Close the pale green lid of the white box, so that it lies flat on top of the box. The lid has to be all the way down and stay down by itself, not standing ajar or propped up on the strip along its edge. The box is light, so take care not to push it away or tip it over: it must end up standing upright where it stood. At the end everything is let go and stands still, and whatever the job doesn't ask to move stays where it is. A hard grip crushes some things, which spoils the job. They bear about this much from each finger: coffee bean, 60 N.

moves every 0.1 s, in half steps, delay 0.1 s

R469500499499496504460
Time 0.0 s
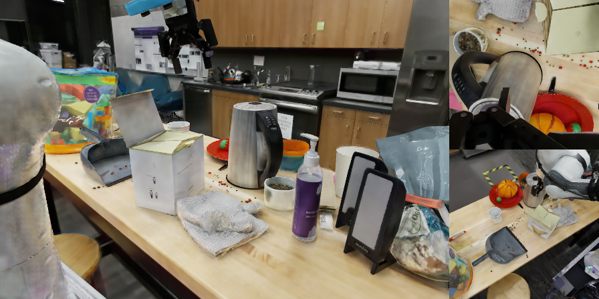C519 R485519430519598501416516552088e426433320

R439498501498494508460
R427498500500494508460
R411496497499492510460
R405492491499492512460
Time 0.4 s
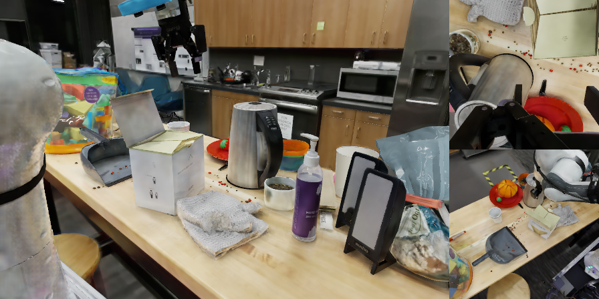C519 R477520432516599502414513548055e425433319

R414492488499494510460
R410494487499494510460
R406496487499494512465
R414498488497494510476
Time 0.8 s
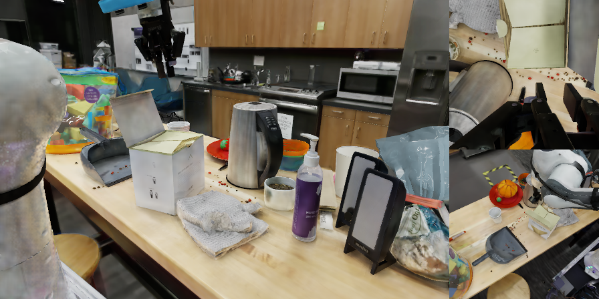C519 R465520432511599502411509544015e424433317

R412500489497494510485
R414502488499494510495
R418504489499496510500
R441502487498498508500
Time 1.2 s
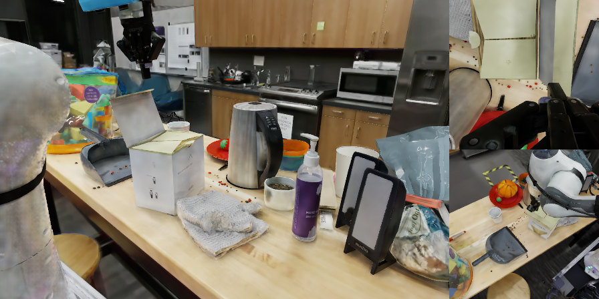C519 R452521432506600501409505540000e424433316

R449500488498498506500
R456500487498498506500
R455500489498500506500
R458500488498500506500
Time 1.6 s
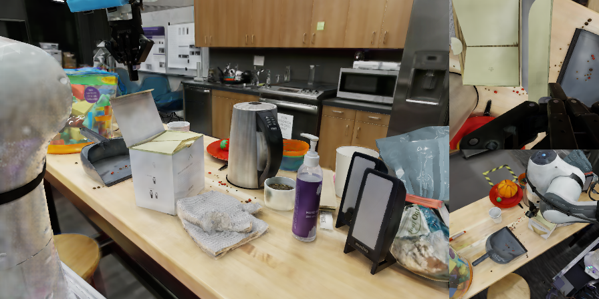C519 R447522432504600500408503538000e424433315

R463498490
R468498489501500504500
R470498489
R470498489501500504500
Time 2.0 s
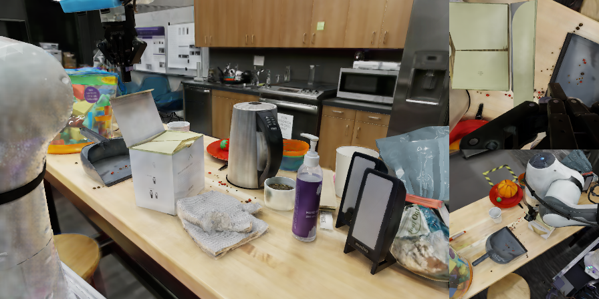C519 R443523432502600500407502537000e424433315

R472496490
R477496491
R484496491
R488496490
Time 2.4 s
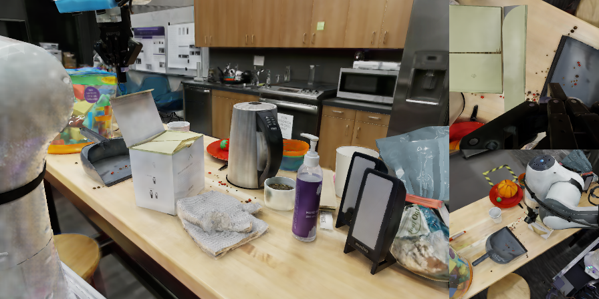C519 R440523432501600500407501536000e424433314

R488494490
R490494491
R490494491
R492494491
R494496492
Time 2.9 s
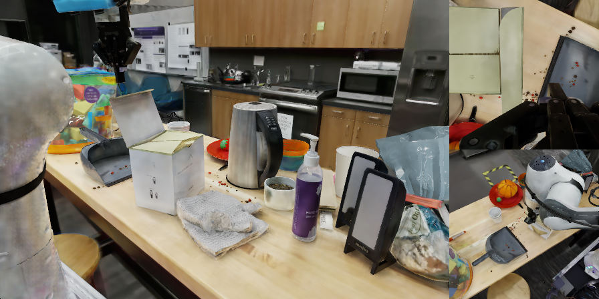C519 R439522431500600501407500537000e423434313

R497498495
hold
hold
hold
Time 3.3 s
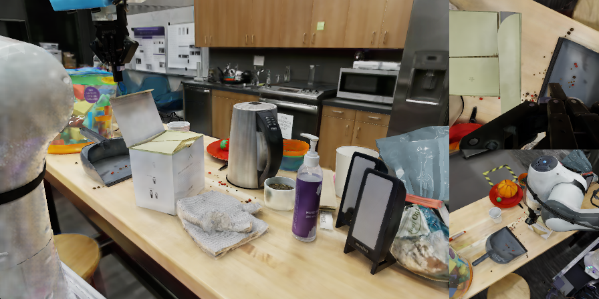C519 R438522430500600501407500537000e423434312

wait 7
R502526501
R502550501
R506572500
R510584503
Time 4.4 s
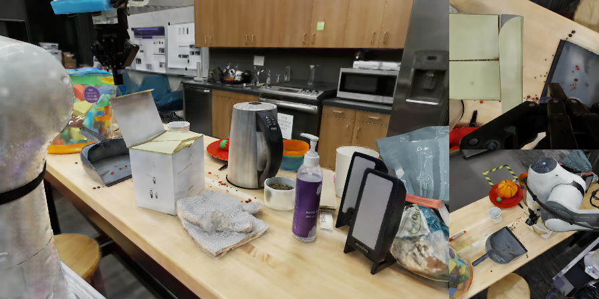C519 R439526430500600499407500538000e423434313

R535568493
R559548484
R579524477
R591508472504496499500
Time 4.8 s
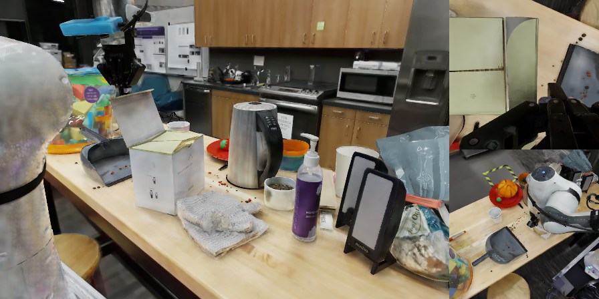C519 R444536427499600498408500540000e424433316

R599504468504494499500
R600504464505492497500
R580504469506492495500
R578516468506492493500
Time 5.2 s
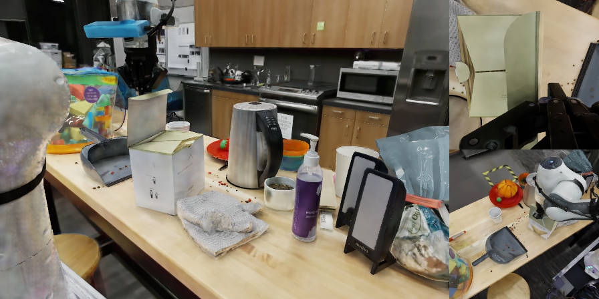C519 R458537423497600498409498540000e425433316

R576526468504492493500
R567528471504492493500
R566542473504492495500
R567554476504492495500
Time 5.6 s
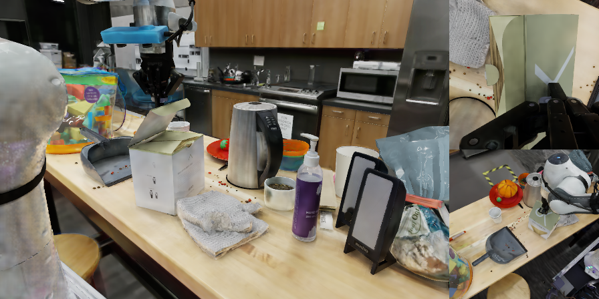C519 R467540419498600498408499540000e425433316

R552548484504492495500
R548560487504492495500
R542568491504492495500
R535572493502492494500
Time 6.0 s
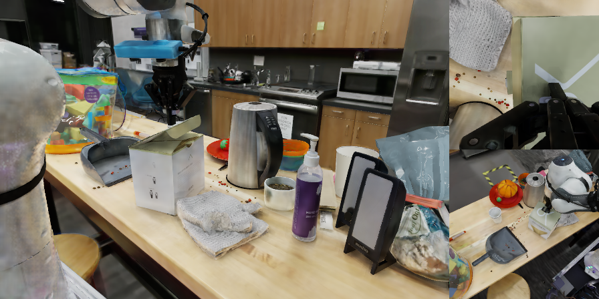C519 R473548416498600500409498540000e427433318

R528572496501492496500
R519554499501492496500
R516536502501492496500
R513518504503492497500
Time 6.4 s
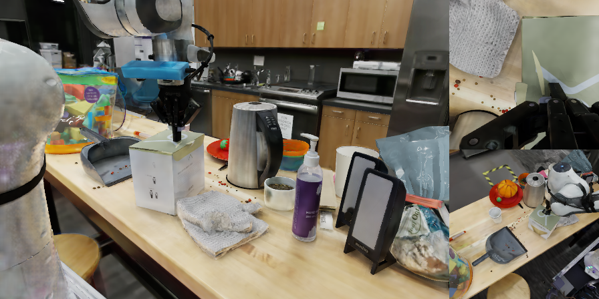C519 R475556415498600499409499541000e429432322

R513512504504492495500
R513512504504492495500
R513512504503492497500
R512486501501492496500
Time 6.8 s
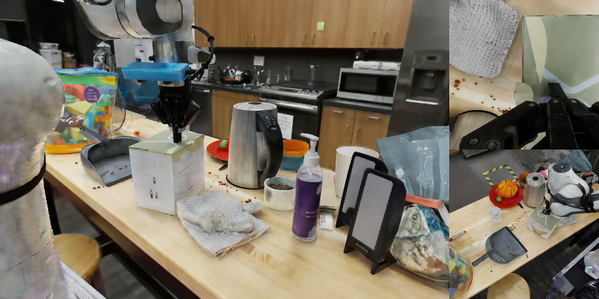C519 R475556415498600499408499540000e430432322

R510456501501494496500
R506412500501496498540
R502366501501496498540
R499332498501496498540
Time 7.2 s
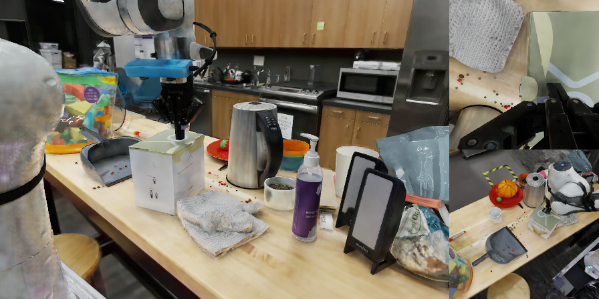C519 R477550416499600499408499538013e428433320

R497318495501496498540
R496362493501498498540
R495414490500498500540
R495460490498498499540
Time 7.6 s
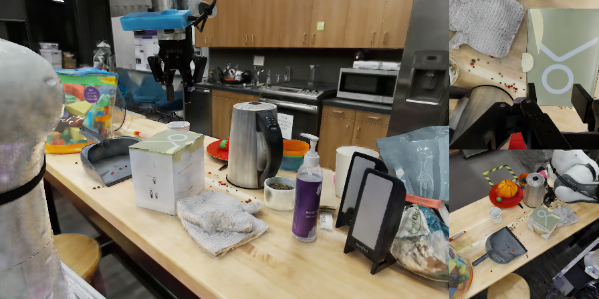C519 R477530417500600502408500538051e424434312

R495484490496498501537
R496488493496498501528
R496488493498498501519
R497488497498498501509
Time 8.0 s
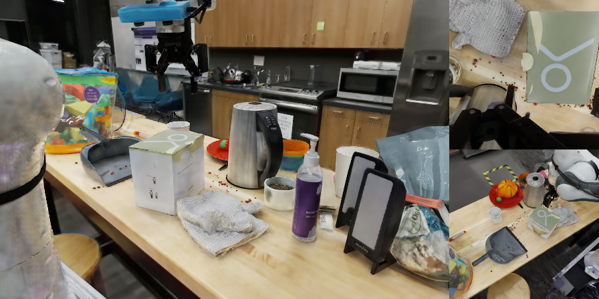C519 R477529416500600500408500538088e424434311

R498488499
R498490499
R498494501
hold
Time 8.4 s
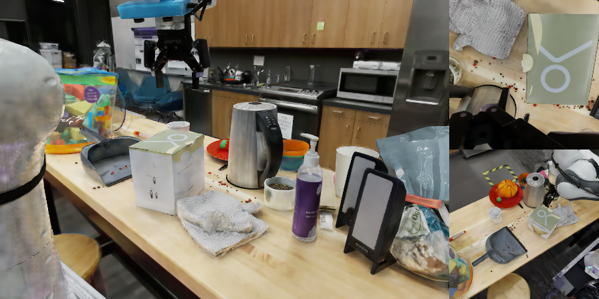C519 R477528416500600500407500537089e424434311

hold
hold
hold
hold
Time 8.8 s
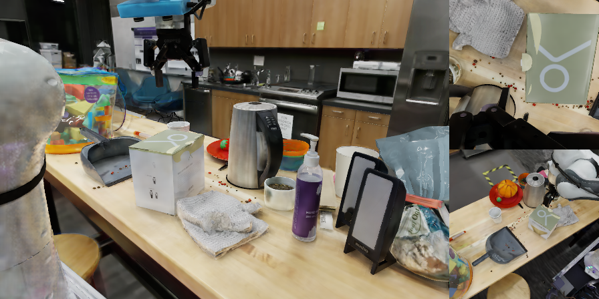C519 R476527416500600500407500537089e424434311

hold
hold
hold
hold
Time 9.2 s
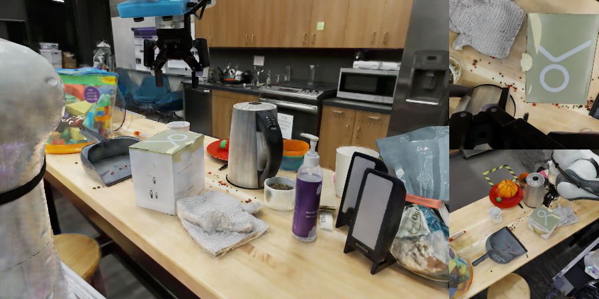C519 R476527416500600500407500537089e424434311

hold
hold
hold
hold
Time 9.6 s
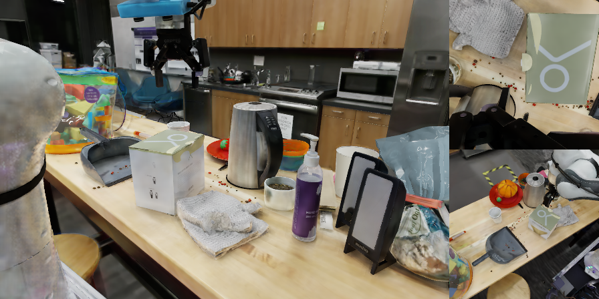C519 R476527416500600500407500537089e424434311

hold
hold
hold
hold
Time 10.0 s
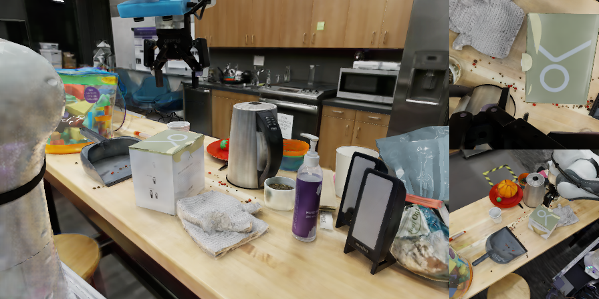C519 R476527416500600500407500537089e424434311

done
